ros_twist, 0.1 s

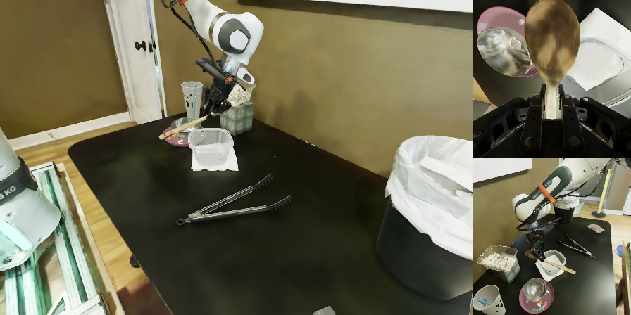R 563 171 152, -41 19 -89, 7 -97 -24, 20. Camera 120 -488 500, 56 61 -56, 76 -65 6

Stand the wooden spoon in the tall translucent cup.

twist: {linear: {x: 0.052, y: 0.176, z: 0.240}, angular: {x: 0.24, y: -1.03, z: 0.37}}
gripper: {position: 0.000}
